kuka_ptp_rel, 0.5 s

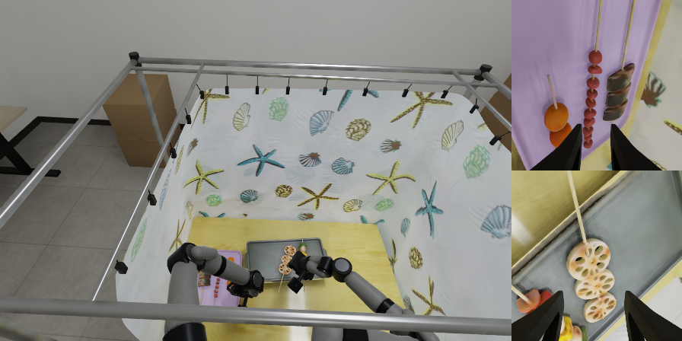R joints -20 74 -33 -131 -37 -23 -50, 393 -136 163, 23 39 -89, 42 79 45, 44. L joints -81 12 -115 -96 -31 3 -84, 322 119 92, 16 67 -72, -8 74 67, 20. Camera -65 16 1212, 69 2 -72, 6 -100 2

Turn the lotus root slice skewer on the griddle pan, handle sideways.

R: PTP_REL {A1 -9.35, A2 -15.42, A3 -14.32, A4 0.31, A5 -9.55, A6 7.23, A7 -29.24}
R: GRIP(43.6)
L: PTP_REL {A1 -4.16, A2 -1.90, A3 5.36, A4 21.89, A5 -0.66, A6 -25.47, A7 7.98}
L: GRIP(24.8)
